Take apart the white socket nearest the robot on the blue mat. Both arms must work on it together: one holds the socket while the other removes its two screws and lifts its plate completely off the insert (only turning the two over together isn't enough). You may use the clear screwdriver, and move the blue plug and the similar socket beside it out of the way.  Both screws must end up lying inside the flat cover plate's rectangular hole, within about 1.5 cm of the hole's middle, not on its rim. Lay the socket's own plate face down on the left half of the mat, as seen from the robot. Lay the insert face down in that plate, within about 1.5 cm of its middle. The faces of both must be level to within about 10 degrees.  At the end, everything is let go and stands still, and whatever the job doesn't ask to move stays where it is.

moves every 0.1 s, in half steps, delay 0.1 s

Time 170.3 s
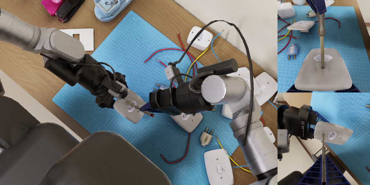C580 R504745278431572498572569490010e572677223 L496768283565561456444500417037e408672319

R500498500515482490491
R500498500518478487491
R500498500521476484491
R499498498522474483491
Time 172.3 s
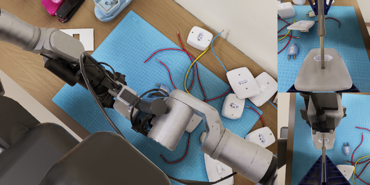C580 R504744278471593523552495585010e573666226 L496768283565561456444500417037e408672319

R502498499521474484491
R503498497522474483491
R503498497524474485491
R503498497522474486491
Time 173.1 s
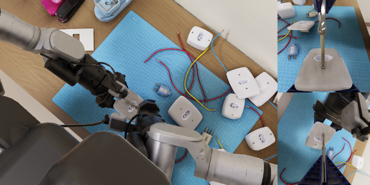C580 R504744278480587544512457590010e574667224 L497768283565561456444500417037e408672319

R503498497522476486491
R502500496512486492491
R502502493
R501502492498502501491
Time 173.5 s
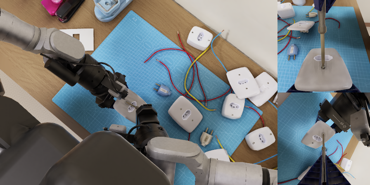C580 R504743277479584550499449586010e575668222 L496767283565561455444500417037e408672319

R499502490496506501491
R501502492488514508491
R502498493482520513491
R510490499481524514491
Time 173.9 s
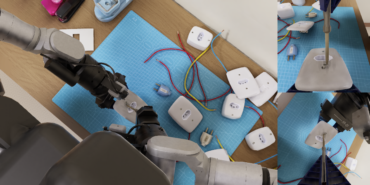C580 R504744275479587544510457590010e575667222 L496767283565561455444499417037e408672319

R513486499479524513491
R511488504490514506491
R505494506
hold
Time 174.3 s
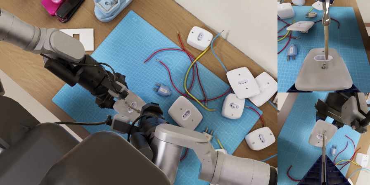C580 R505742274478590538522466592010e576666222 L496767283565561455444500417037e408672319

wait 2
R501500502491512505491
R503500500481522511491
R504500505479526513491
R504500505481526514491
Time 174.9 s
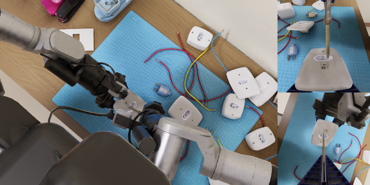C580 R506743274476592531536479591010e576666222 L496768283565561455444500417037e408672319

R504504502479526516491
R507504502478526514491
R508504501478526511491
R507506502479526513491
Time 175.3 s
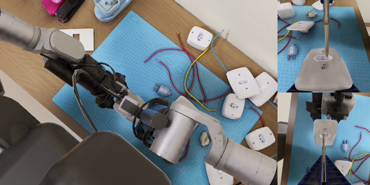C580 R507743274472594521554498584010e576667222 L496768283565561455444500417037e408672319

R507508499478526514491
R507506499476526513491
R508506501476526513491
R510508499479528513491
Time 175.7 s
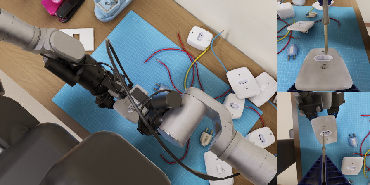C580 R508745273465593510568518571010e575669222 L496768283565561455444500417037e408672319

R511510498479528513491
R510510496476526513491
R511508498476526513491
R509508498478526511491
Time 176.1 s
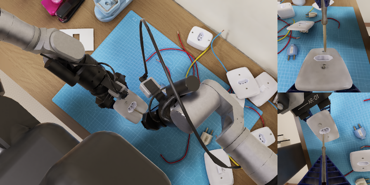C580 R510746272457590503578535553010e575672221 L496768283565561455444500417037e408672319

R509510498478528511491
R507510496478528514491
R509510498478528514491
R509508498478526511491
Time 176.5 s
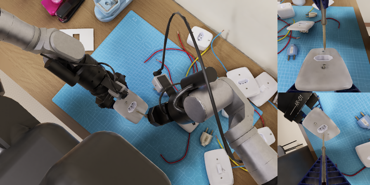C580 R512748271449586498582549529010e575676220 L496768283565561455444500417037e408672319

R507508496478526511491
R507508496479528513491
R507508496479528513491
R506508498476526513491
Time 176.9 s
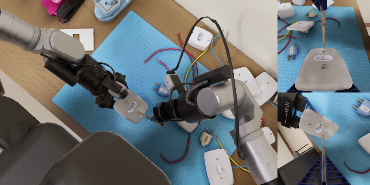C580 R513750271441580496580559504010e574679218 L496768283565561455444500417037e408672319

R507508499476526513491
R504506499479528513491
R504504499479528513491
R504504499479528513491
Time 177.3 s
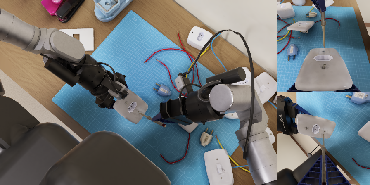C580 R514751270433574496573565479010e573683216 L496768283565561455444500417037e408672319

R503504500479528513491
R502504499481528514491
R502502499489516509491
hold
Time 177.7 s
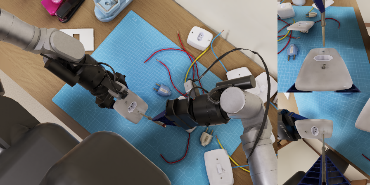C580 R514752270426567499562567458010e573685214 L496768283565561455444500417037e408672319

hold
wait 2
R497504503
R495508504500498497491
R494510505
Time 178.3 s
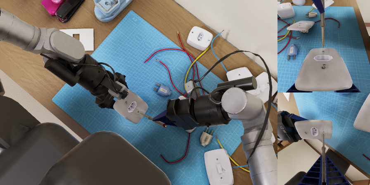C580 R514752271426567499562567459010e573686214 L496768283565561455444500417037e408672319

R495508504
R498506501
R498506501
R498506501
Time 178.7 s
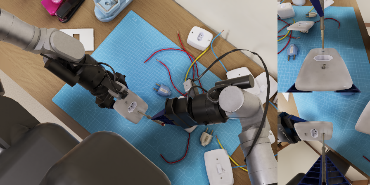C580 R513753271426568499562567459010e572686215 L496768283565561455444500417037e408672319

R497506500
R497506500
R497506500
R499504498
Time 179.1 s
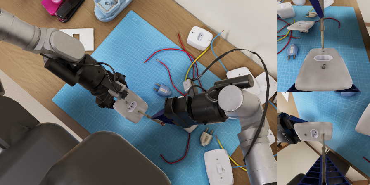C580 R513754272427568499562567459010e572687215 L496768283565561456444500417037e408672319

R497504497
R497504497
R499504498
R499504498
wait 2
R500498497
R503496497
R503496497
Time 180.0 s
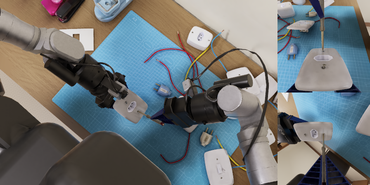C580 R513754272427568499562567459010e572687216 L496768283565561456444500417037e408672319

R502498499
R500498497
hold
R500500497
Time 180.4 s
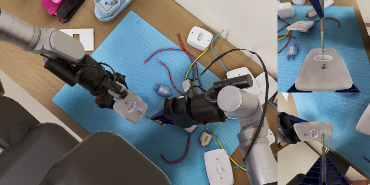C580 R513754271427568499563567459010e572687215 L496768283565561455444499417037e408672319

R497500497
hold
hold
R503500500
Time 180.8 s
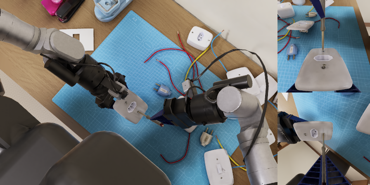C580 R512754271427568499563567459010e572687215 L496768283565561455444500417037e408672319

R503500503
R504500505
R504500505
R503500503508492493491
R500500500515482490491
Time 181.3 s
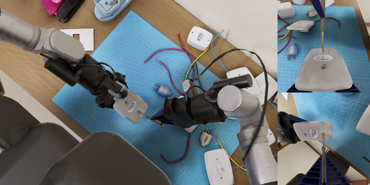C580 R513754271428569498564566462010e572686216 L496768283565562456444500417037e408672319

R500500500516478488491
R498500501515480490491
R498500501509488495491
hold
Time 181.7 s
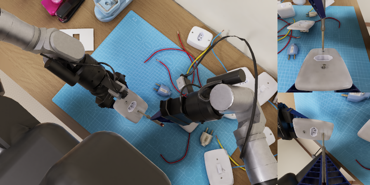C580 R513754271433574496573565477010e572685217 L496768283565561456444500417037e408672319

hold
hold
R500496500493508504491
R502494499487518509491
R503496500485522510491
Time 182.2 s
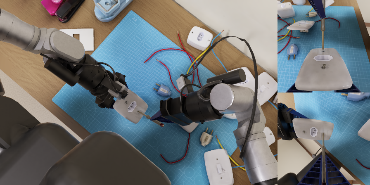C580 R513754271431572496570565470010e572685217 L496768283565561455444500417037e408672319

R503498500485522510491
R501500502492514507491
hold
R500498500
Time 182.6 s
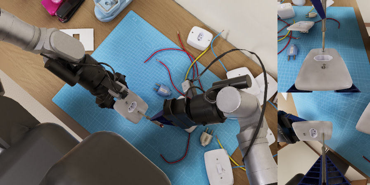C580 R512754271427568498563566460009e572687215 L497767283565561455444500417037e408672319

hold
hold
R500498500
R501498502
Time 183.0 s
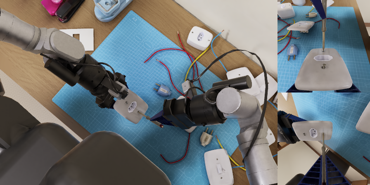C580 R512754271427568499563566459009e572687214 L497767283565561455444500417037e408672319

R502498506
R504498507
R504498507
R501498504507492496491
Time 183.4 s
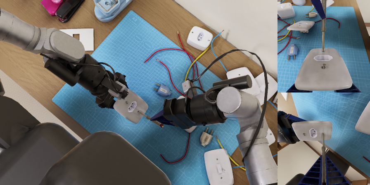C580 R513754271427568498563566459010e572687215 L497767283565561455444500417037e408672319

R500500503513482491491
R498498501516478488491
R498498501516478488491
R498498501509488495491
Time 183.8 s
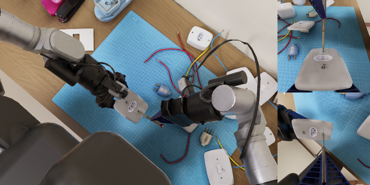C580 R513754271433574496572565476010e572686216 L497768283565561456444500417037e408672319

hold
hold
hold
R500500503505494496491
R500500503509490495491
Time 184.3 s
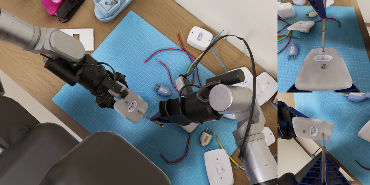C580 R512754271434575495574564479010e572685217 L497768283565561456444500417037e408672319

R498498501510486494491
R498498501510486494491
R500498503512484492491
R500498503515482490491
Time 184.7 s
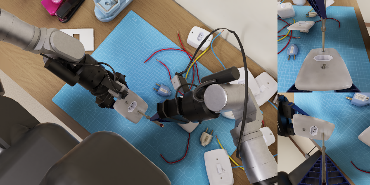C580 R513754271438578494578562492010e572684218 L496768283565561456444500417037e408672319

R498496501518476487491
R498496501521472487491
R500496503521472487491
R498496501522472486491
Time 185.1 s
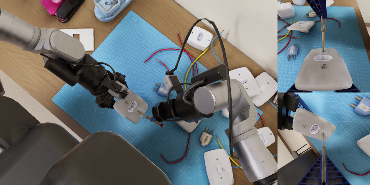C580 R513754271447585495583553515010e572682219 L496768283565561455444500417037e408672319

R498496501522470486491
R498496501522470486491
R498498501521472487491
R497498503521472487491
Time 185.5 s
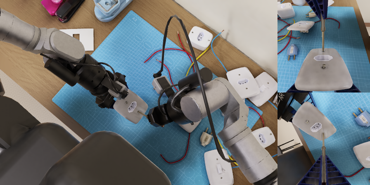C580 R513754271457590498582540541010e572680220 L497767283565561455444500417037e408672319

R497498503522472486491
R496498501522470486491
R497498500521470487491
R497498500521472487491
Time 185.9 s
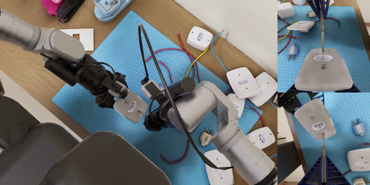C580 R513754272467594504575523562010e573678220 L496768283565561456444500417037e408672319

R496498498521472487491
R496498498522470486491
R496498498522470486491
R496498498521470487491
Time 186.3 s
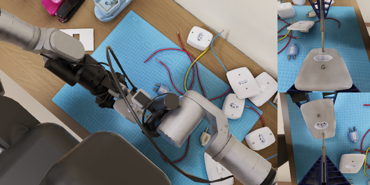C580 R513754271475596514561504579010e574677220 L496768283565561456444500417037e408672319

R496496498521470487491
R496496498521472487491
R496496498521472487491
R496498498521470487491
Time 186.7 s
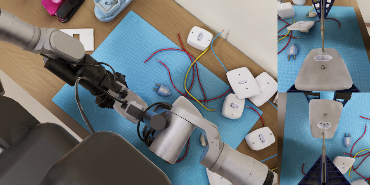C580 R513754272482595524543486589010e575677219 L496768283565561456444500417037e408672319

R496498498521470487491
R495496497521470487491
R496498495521470487491
R496498495521472487491
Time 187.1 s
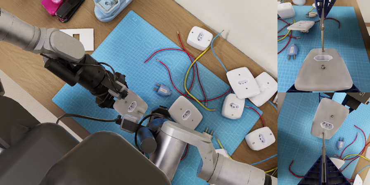C580 R513753272486593535520468593010e576677216 L496768283565561456444500417037e408672319

R496498495519472489491
R496498495519470489491
R496500495521472487491
R496500495521472487491
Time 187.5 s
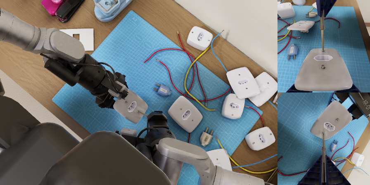C580 R513752272486587547496452588010e577678213 L496768283565561456444500417037e408672319

R496504490509484492491
R499504487
R496502490497502503491
R497504487494506505491
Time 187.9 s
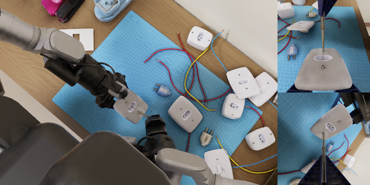C580 R513753271486586549489449585010e578678211 L496768283565561455444500417037e408672319

R498502489488514508491
R499498490484522512491
R506488500482526513491
R511484501482528513491
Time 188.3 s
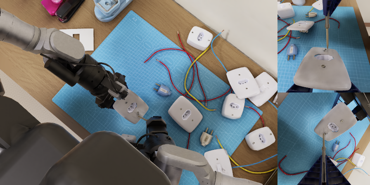C580 R513753267485591540506461592010e578678212 L496768283565561455444500417037e408672319

R508486506492516507491
R502494506
hold
hold
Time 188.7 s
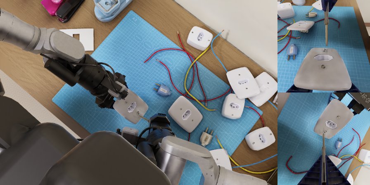C580 R514751268485591538513464592010e579677208 L496768283565561455444500417037e408672319

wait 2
R509492489508504512491
R516484476514510522491
R514494464514512528491
R502500469515512529491
R502506469515514529491
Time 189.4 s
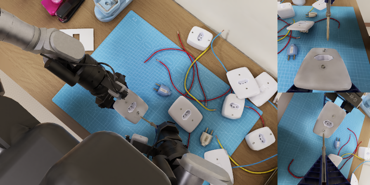C580 R516749264473582550528457586010e583675190 L496768283565561455444500417037e408672319

R502506469516512531491
R504506468516512531491
R508508469515514529491
R506510468514514531491 L497498497496498493490
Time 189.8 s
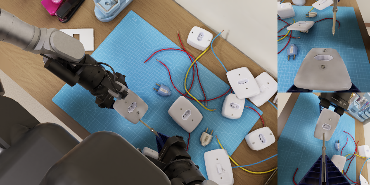C580 R516749259460567563545454577010e581674168 L496768283565561455444500417037e407673318

R508512467514514531491 L496496493490496485490
R510518462512514529491 L489498491484494485490
R513522460511512530491 L491498492484494485490
R515532453505510533491 L491498492486494483490
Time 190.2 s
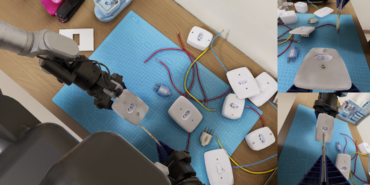C580 R517751252452549573562460567010e575675153 L496766281573549453446499416037e401679314

R515538447503508534491 L489498491486494483490
R512546447494502529491 L489500494488494486490
R514556446486498523491 L490500495489496488490
R510546457489494518491 L493500495489498491490
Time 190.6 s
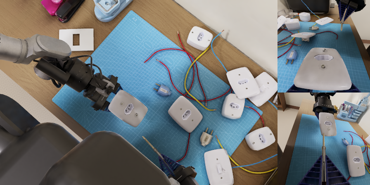C580 R520760242444539573571477567010e572677150 L495765280580536451449498414037e398686308

R509550455485490513491 L493500495489496491490
R507554454481486511491 L492498494489496488490
R507550459482488510491 L491500492491496489490
R507552462485490510491 L492500494489496488490
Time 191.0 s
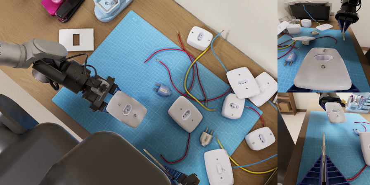C580 R521770233435541564567492574010e574680155 L494764279583526451451495413037e397691304

R505556464487490509491 L492496491487496485490
R505538475490494504491 L493500495492498491490
R502526490 L494504500
R499528496
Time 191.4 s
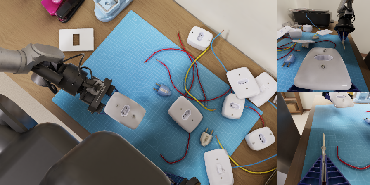C580 R522778229431542558564500577010e575684160 L493764278586517451452494413037e397695301

R499524496
R498516494
R498508494
R497502497
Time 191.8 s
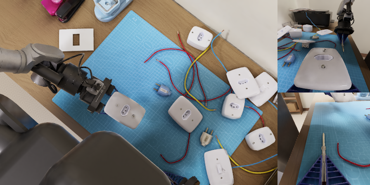C580 R522781228431542558564500577010e574686161 L493764278586517451452494413037e397695301

R497500497500498500517
R497500497500498500517
R497500497498498501513
R497500497
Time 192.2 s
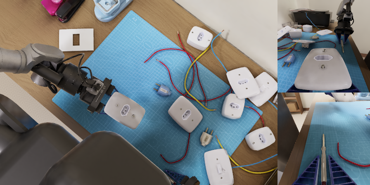C580 R522781228430543558564500577025e574687161 L493764278586517451451494413037e397695301

hold
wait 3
R500502500
R500490500
R500478500
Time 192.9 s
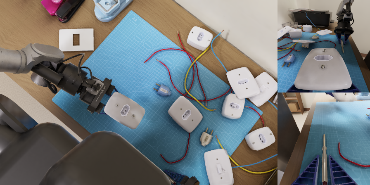C580 R522781228430542557563500577025e574686161 L493764278586517451451494413037e397695301

R500476500
R500482500
R500486500
R500486500
